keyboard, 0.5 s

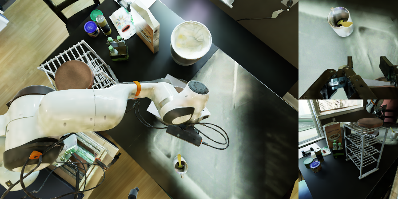R 130 741 -105, -3 81 -58, -91 21 36, 50. Camera 968, -4 99 11, 100 4 0

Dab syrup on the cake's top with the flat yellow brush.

> f12 s37 k3 q19 j7 z5
